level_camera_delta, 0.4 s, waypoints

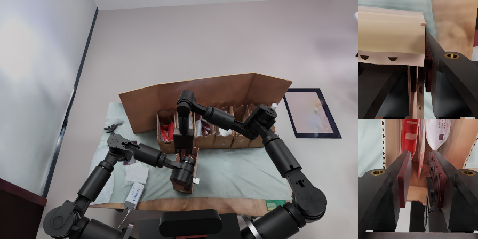R -5 1062 453, -1 98 -18, 100 0 -8, 20. L 15 1184 336, 0 100 0, -13 0 -99, 5. Camera 1300, -2 84 55, 100 3 0

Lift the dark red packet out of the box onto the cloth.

R501612489500500500502 L499498501500500500495
